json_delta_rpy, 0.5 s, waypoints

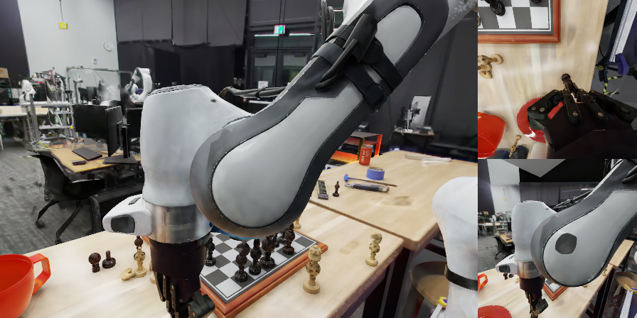R 304 318 78, -1 0 -100, -100 0 1, 12. Camera 28 472 418, 72 -65 -25, -66 -75 5

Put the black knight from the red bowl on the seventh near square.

{"arm": {"position": {"x": -0.2, "y": -0.3, "z": 77.9}, "rotation": {"roll": 0.0, "pitch": 0.0, "yaw": -0.1}, "grip": 0.00}}
